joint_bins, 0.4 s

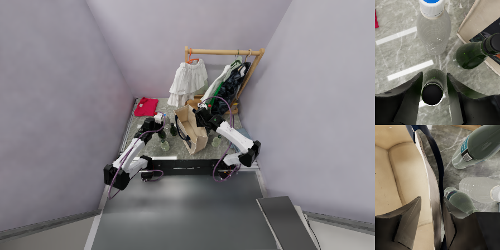R joints 44 79 79 -51 23 23, 279 -109 235, 69 12 -71, 21 -98 3, 38. L joints -19 55 41 -22 1 1, 279 211 164, 77 -27 -58, -34 -94 0, 41. Camera -171 11 957, 51 -2 -86, -1 -100 2

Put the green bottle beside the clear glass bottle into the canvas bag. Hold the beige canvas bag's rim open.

128 128 128 128 128 128 50 128 128 128 128 128 128 0
